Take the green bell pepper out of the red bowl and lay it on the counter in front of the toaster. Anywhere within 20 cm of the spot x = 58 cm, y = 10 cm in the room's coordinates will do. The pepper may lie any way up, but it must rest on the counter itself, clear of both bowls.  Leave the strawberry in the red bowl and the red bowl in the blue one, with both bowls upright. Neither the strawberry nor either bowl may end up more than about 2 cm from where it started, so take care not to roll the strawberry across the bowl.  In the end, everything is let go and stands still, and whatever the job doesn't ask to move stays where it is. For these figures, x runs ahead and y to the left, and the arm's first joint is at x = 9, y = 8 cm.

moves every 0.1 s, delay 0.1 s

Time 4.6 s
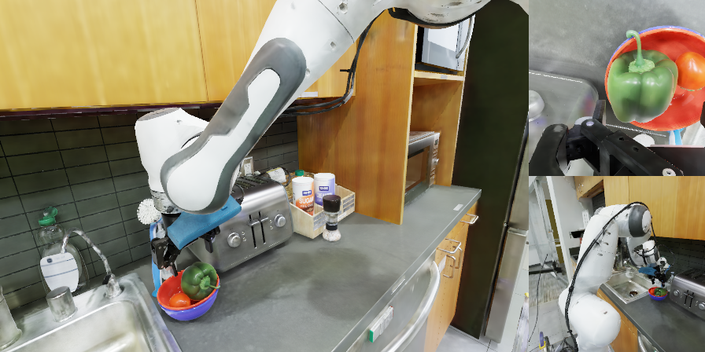C514 R456583372497597523428514432087e557463321

R494498505
R495498505
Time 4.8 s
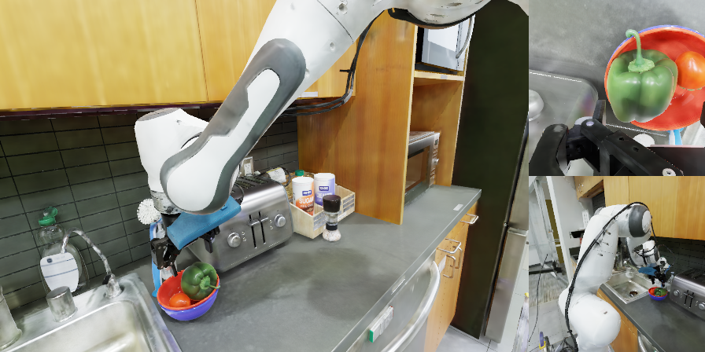C514 R456583372496597523428514432087e557463321

R496499504
R497500502
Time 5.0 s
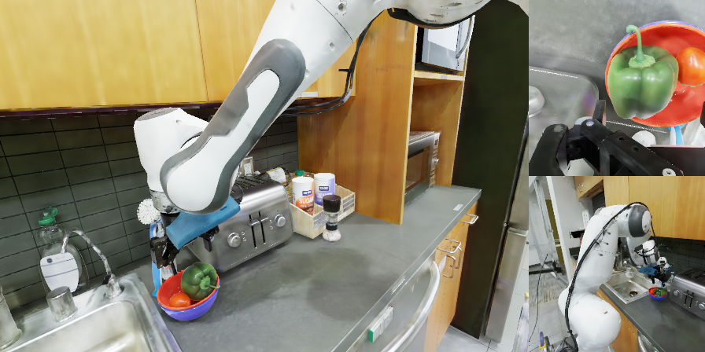C514 R455583372496597524428514432087e556463321

R498500501
hold
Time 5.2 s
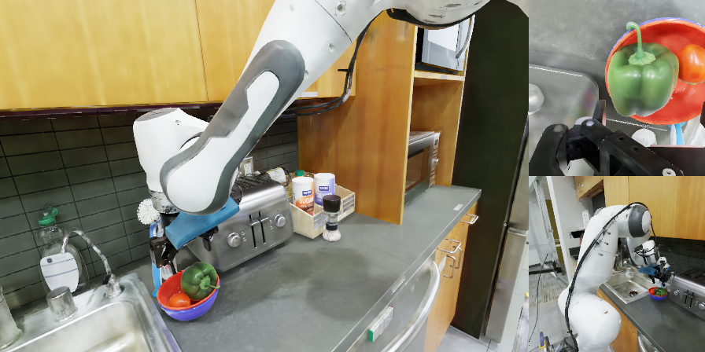C514 R455583373496597525428514432087e556463321

hold
hold
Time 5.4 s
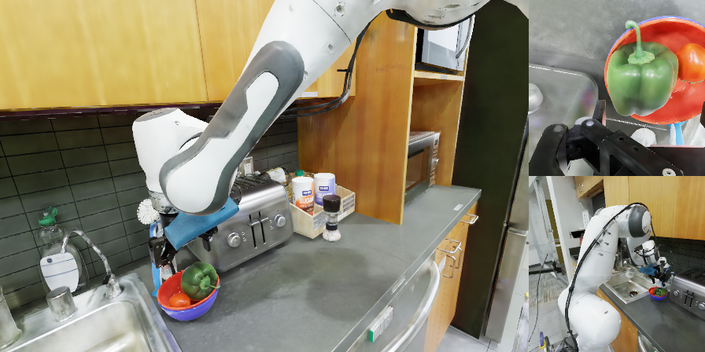C514 R455583373496597525428514433087e556463321

hold
R502509503500504500500
R503517505500509500500
R503525507500511500500
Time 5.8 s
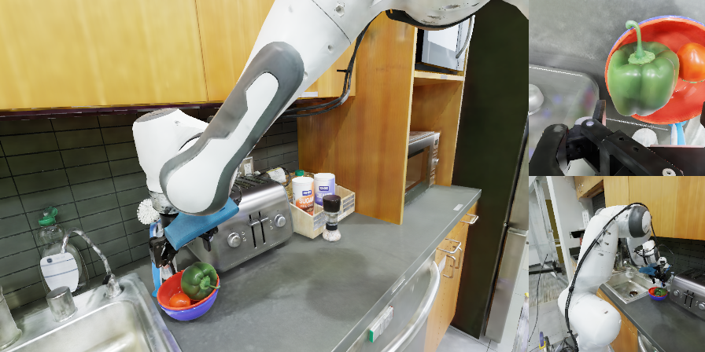C514 R455583373496597525426514434087e555464321

R501527508500510500500
R499522506500507500500
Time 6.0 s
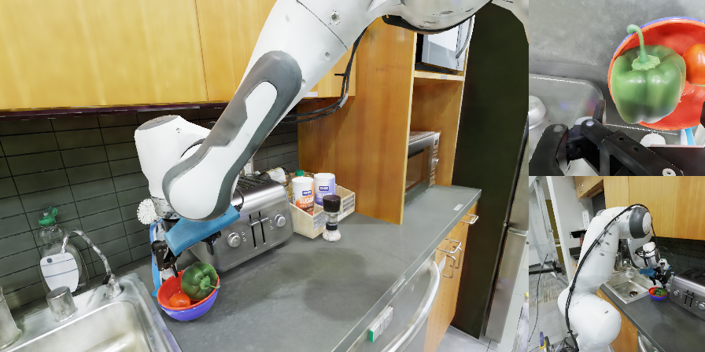C514 R456587374498597526422514438087e554465322

R498519506500504500500
R498515505
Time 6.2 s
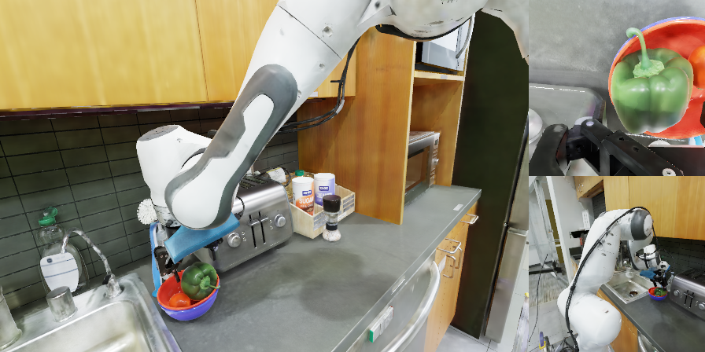C514 R456591375499597526420514441087e552467323

R498512504
R499508503
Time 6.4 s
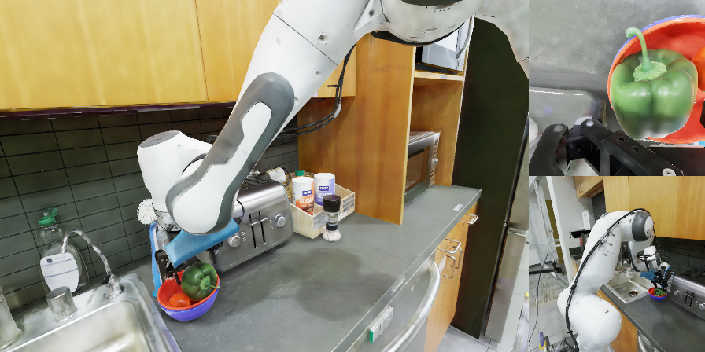C514 R456593376499597526420514442087e551468324

R499507502
R499507502
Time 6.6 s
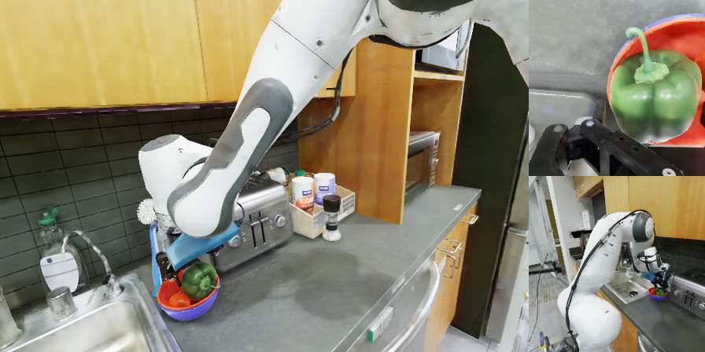C514 R456595376499597526420514442087e550469324

R499508502
R499509502
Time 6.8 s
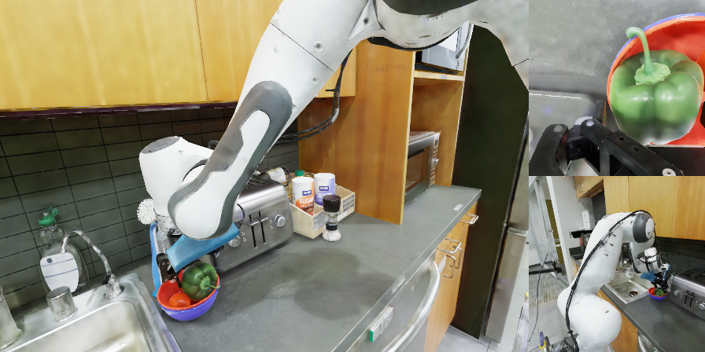C514 R456596377499597526420514442087e550469324

R499508502
R499505501
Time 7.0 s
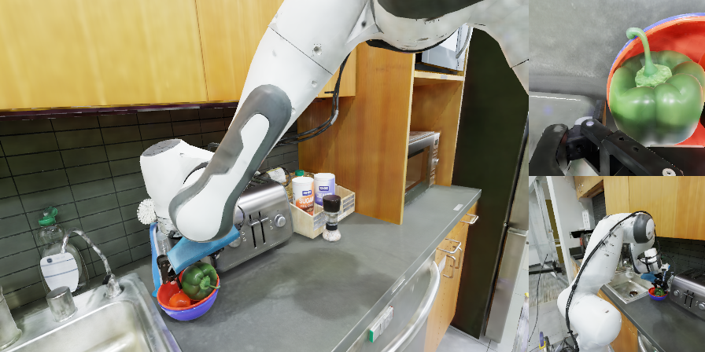C514 R456597377499597526420514442087e549470325

R499502501
hold
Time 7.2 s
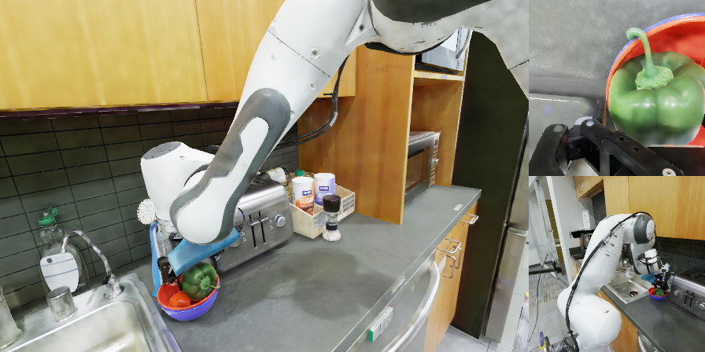C514 R456598377499597526420514442087e549470325

hold
hold
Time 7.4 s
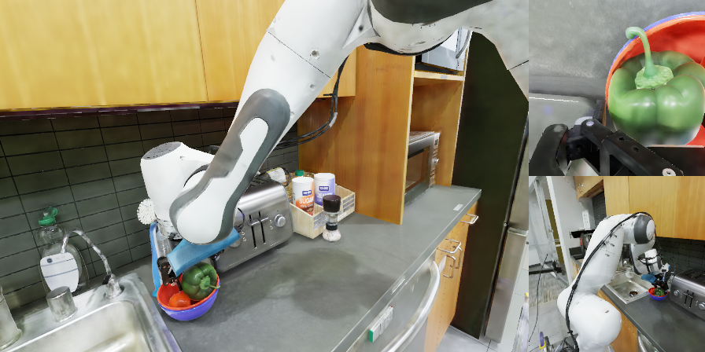C514 R456598377499597526420514442087e549470325

R501500500500501500460
R501500500500501500460
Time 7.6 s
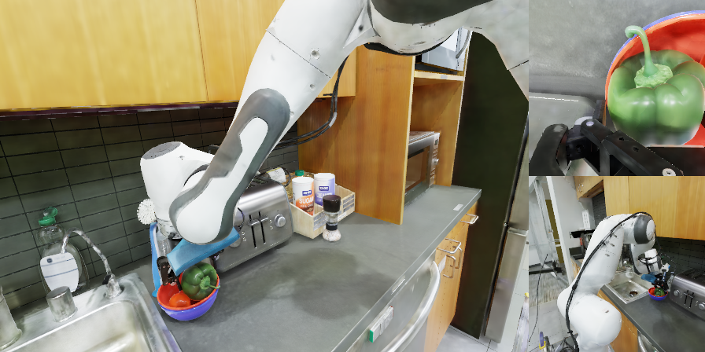C514 R455598377499597526420514442085e549470325

R501500500500500500460
R502501499499500500465
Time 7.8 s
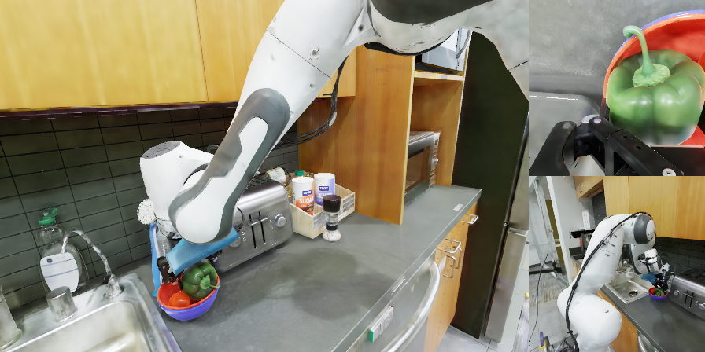C514 R455597377499597526419514443078e549470325

R502501499499500500466
R502501499499500500466
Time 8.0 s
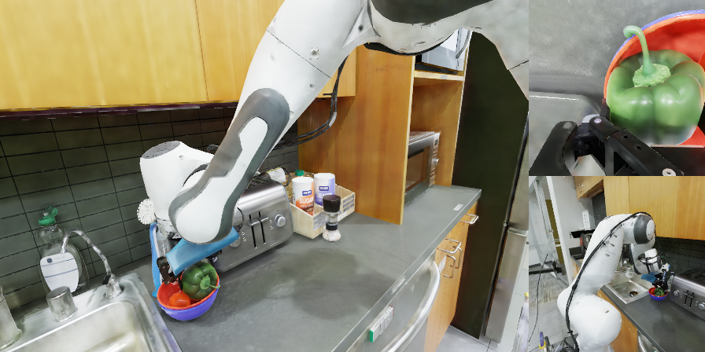C514 R455597378499597526419514443078e549470325

R502501499
R502501499
R502501499
R502501499
R502496499
R502491499
R502478499
R502466499
R504451497
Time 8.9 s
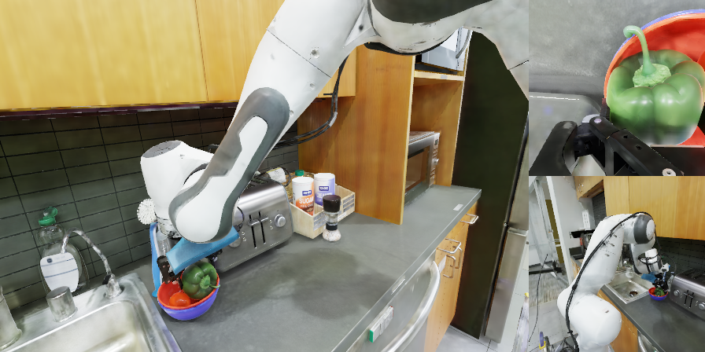C514 R455597378498597525419513443078e549470325

R507441494
R513442488
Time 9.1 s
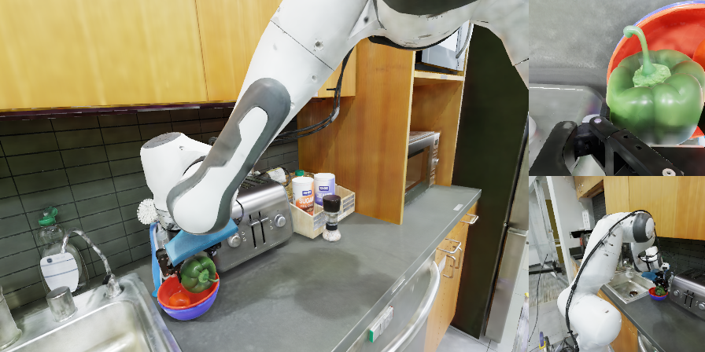C514 R455592379497597526418513444078e551468324

R518447483
R518464484499498498490
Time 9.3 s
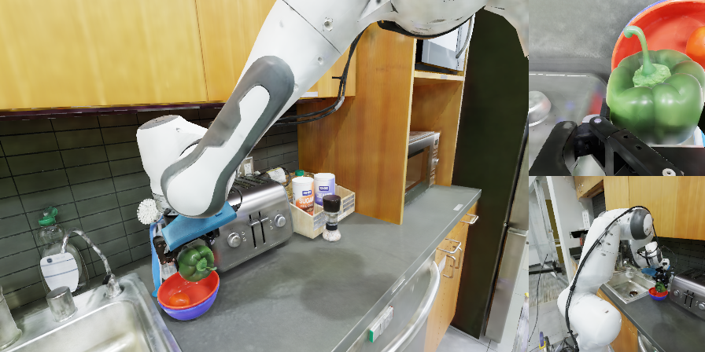C514 R455584378497597526418513444078e554465322

R516478487499498497490
R513488490499498497490
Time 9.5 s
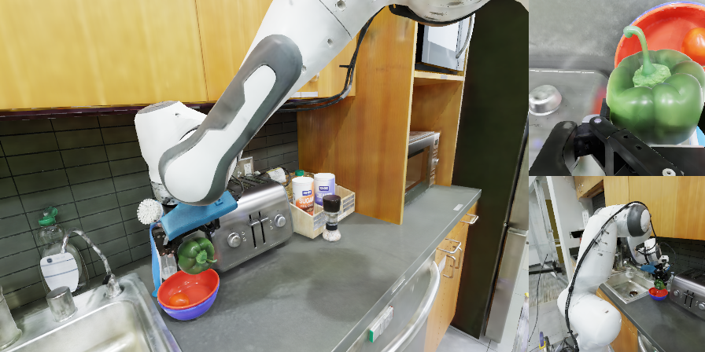C514 R456579377497596526418513444078e557463320

R510492493499498498490
R508493494
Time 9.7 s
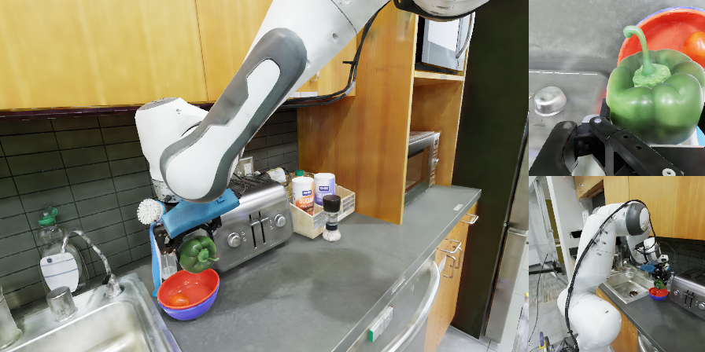C514 R457578376498596526418513444078e558462319

R507492494
R505491495
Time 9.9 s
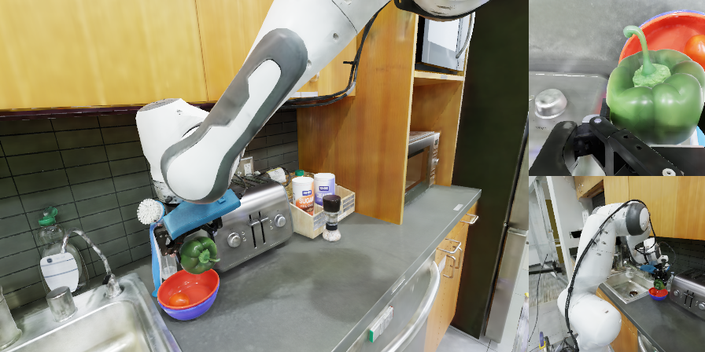C514 R458579376498597526419513443078e558461319

R504492496
R503495497
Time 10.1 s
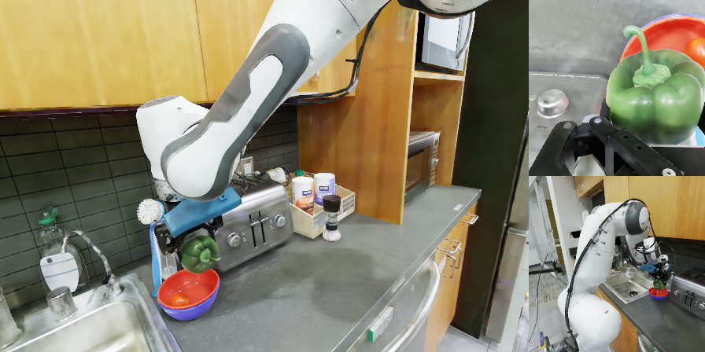C514 R459577375498597525419514442078e559461319

R502498499
hold
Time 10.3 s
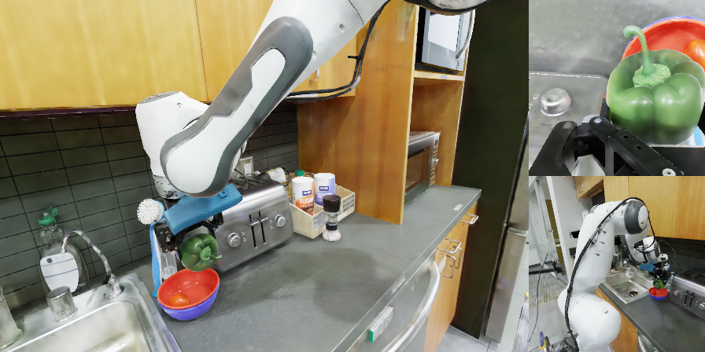C514 R459576374498597525420514442078e560460318

R499502501
R498502501
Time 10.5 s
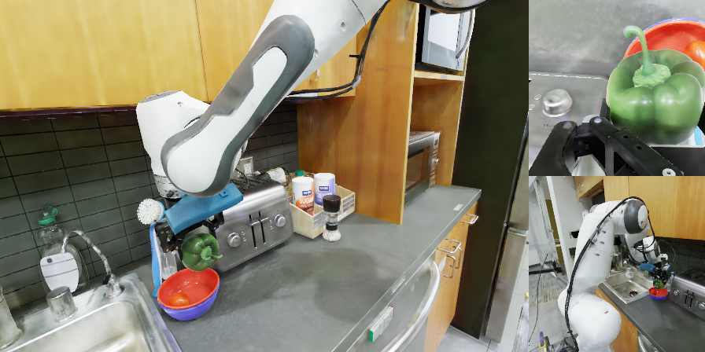C514 R460576374498597525420514442078e560460318

R498502501
R498502501
R498502501
R498502501
R498502501
R498502501
R509501503
R521500506
R534499509
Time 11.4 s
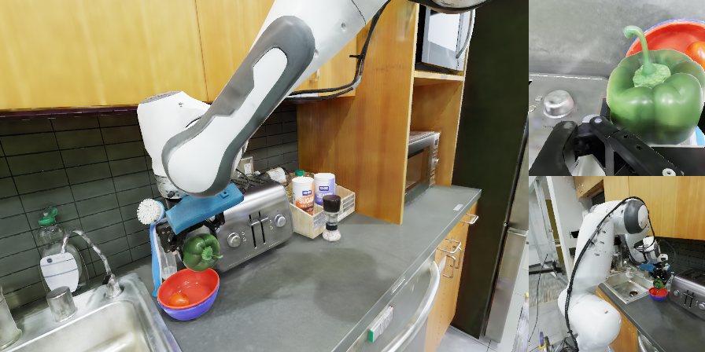C514 R460577375499597525420514442077e560460318

R544496510
R548493509
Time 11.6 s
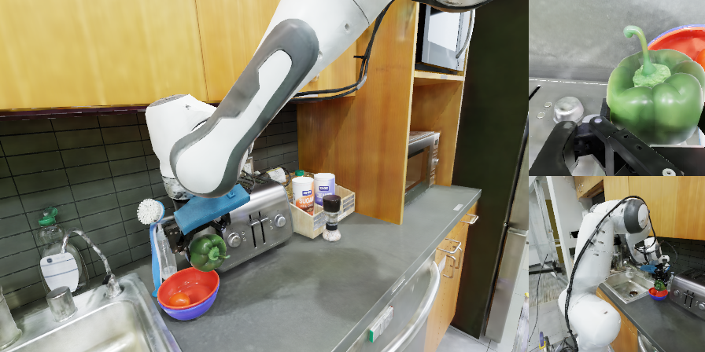C514 R465578376500597524419515443077e562459319

R552492508
R553492507
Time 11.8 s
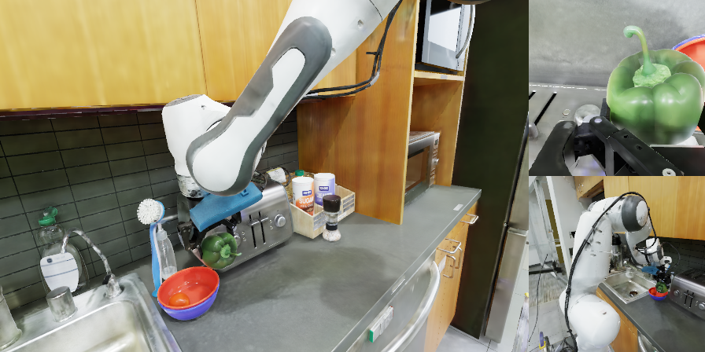C514 R471578378501597524419515443077e565457318

R552493507
R551495507
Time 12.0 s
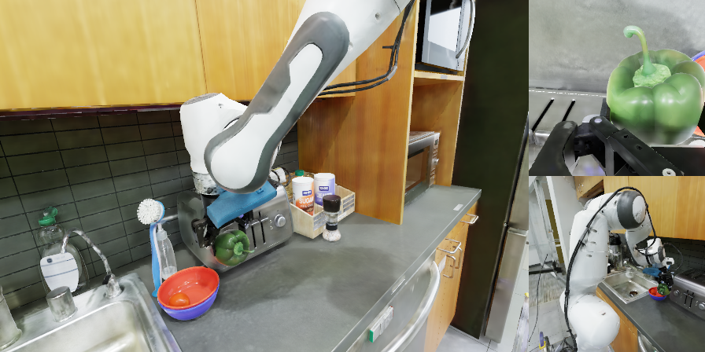C514 R479578380501597524419515443077e569455316

R551498507
R549499506
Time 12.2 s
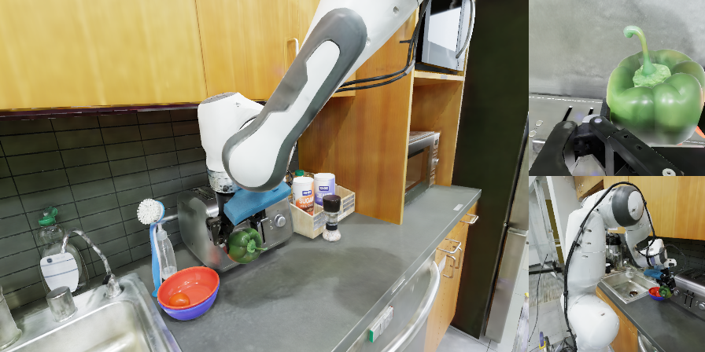C514 R486578381501597524419515443077e573453315

R549503506
R548506506
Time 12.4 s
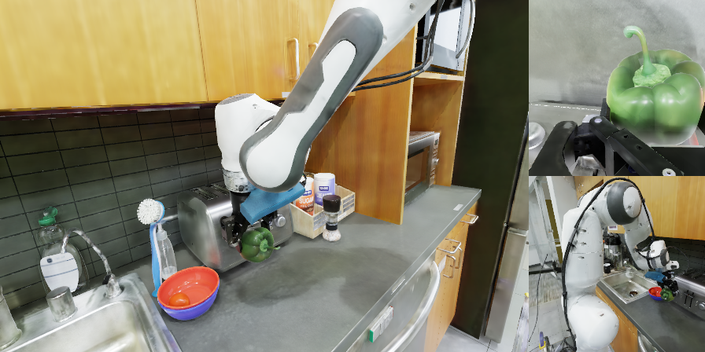C514 R493579383501597524419515443077e576452314

R546508506
R542514506
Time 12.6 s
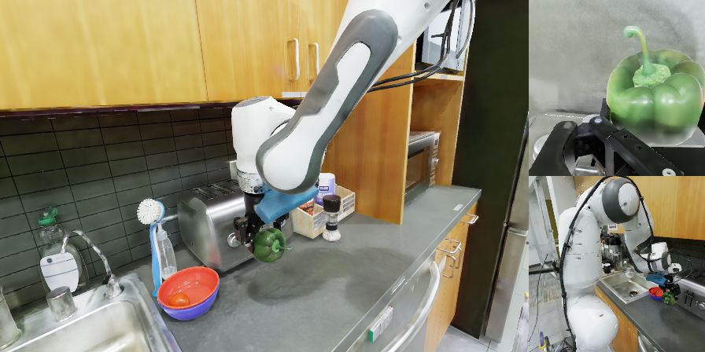C514 R500581384501597524419515443077e578451313

R539519506502499502490
R536523507502499502490
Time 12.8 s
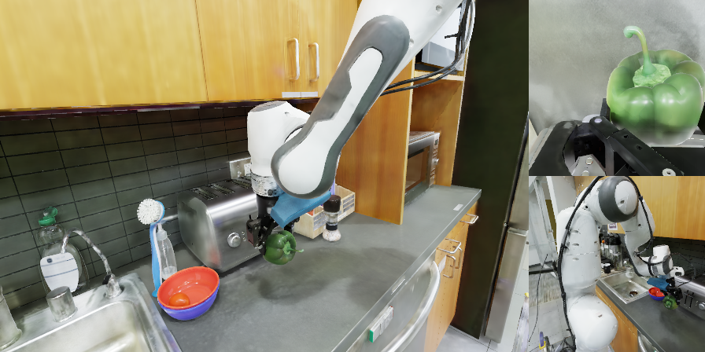C514 R506584385500597523419514443077e580451313

R529528506502499502490
R522533506502499502490
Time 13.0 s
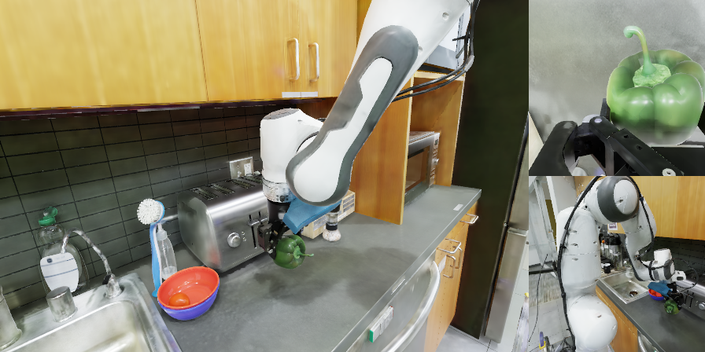C514 R512588386500597523419514443077e581451313

R512533505502499502490
R505532504
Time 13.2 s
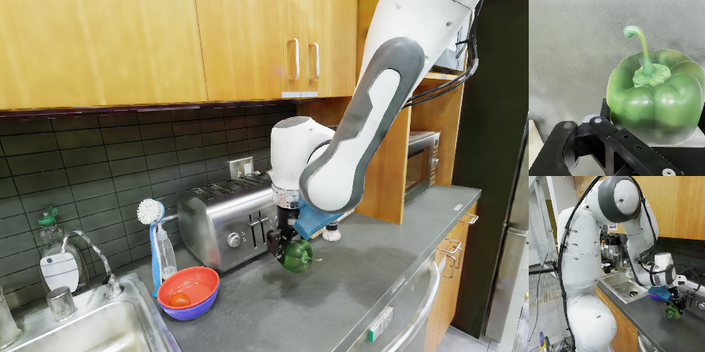C514 R516592386500597524420514442077e580451315

R499525503
R496519503
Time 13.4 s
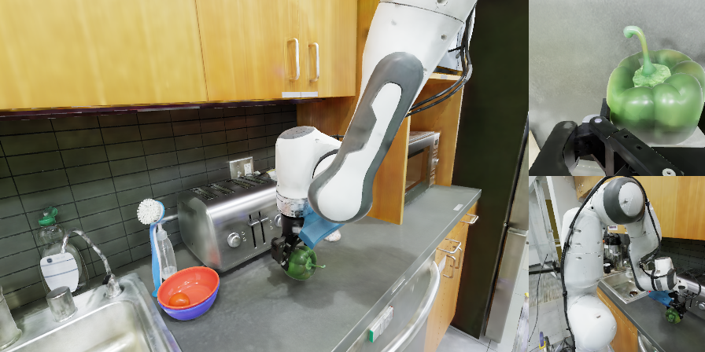C514 R518597386500597524420515442077e579452318

R495511503
R494506504502501502490
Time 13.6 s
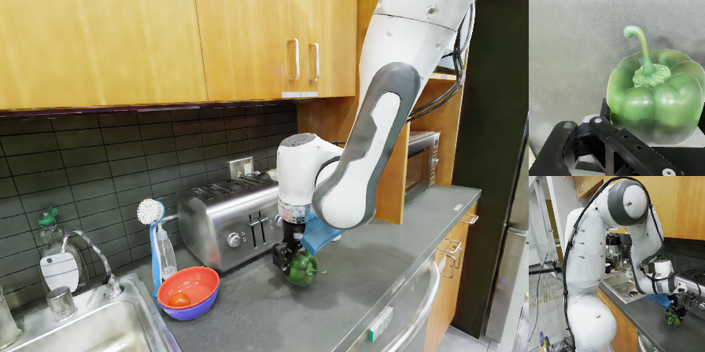C514 R518600386500597523420514442077e577453320

R494503505502501502514
R494501506502501502509
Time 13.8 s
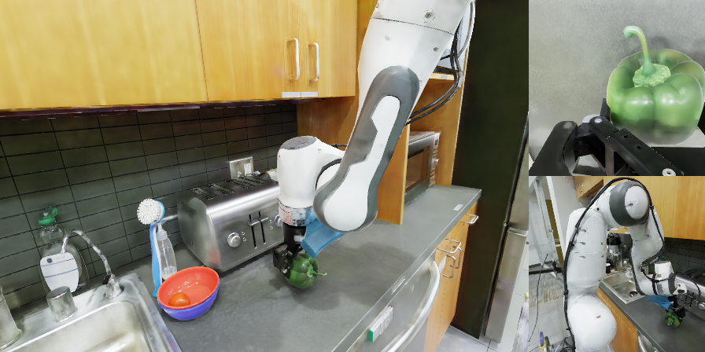C514 R518601385500597523420514442077e577454320

R493500506502501502509
R493500506502501502500
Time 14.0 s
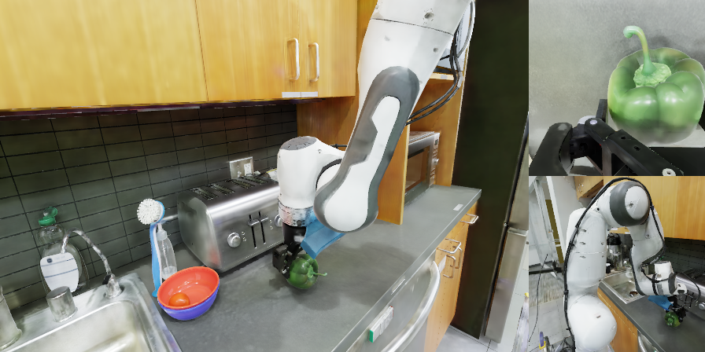C514 R518601385500597523420514442085e577454320

R494500506502501502500
R494501505502501502500
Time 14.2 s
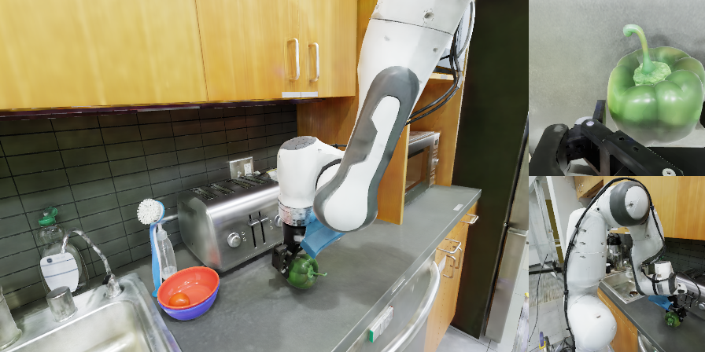C514 R518601386500597524420514442086e577454320

R495501504
R496501502
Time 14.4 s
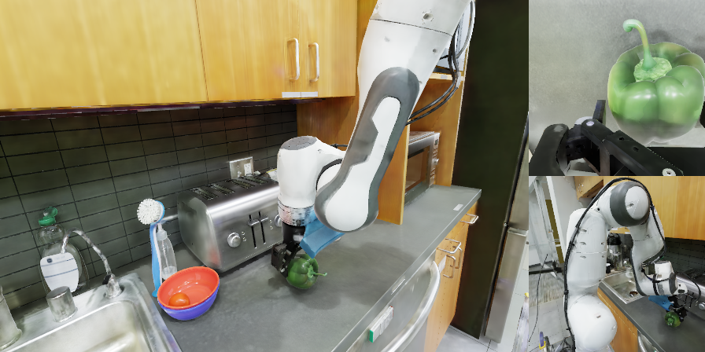C514 R518601386499597525419514442086e576454321

R497501501
hold
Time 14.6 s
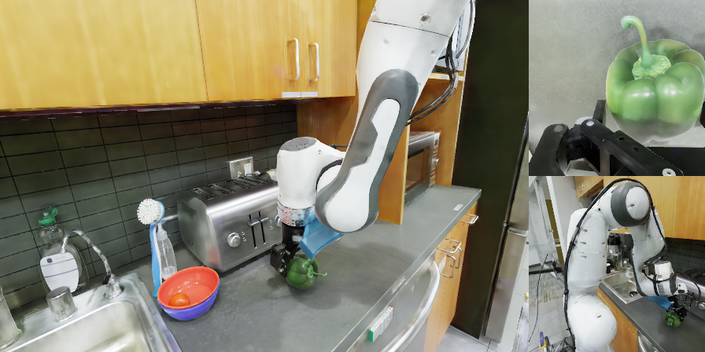C514 R517601387499597525419514443086e576454321

hold
R501493498
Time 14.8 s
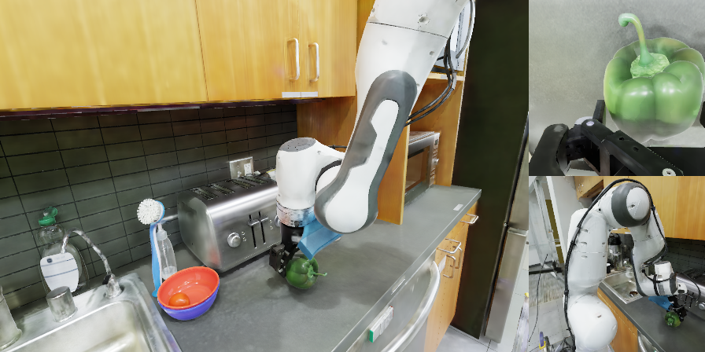C514 R517601387499597525419514443086e575454321

R501486496
R502470492
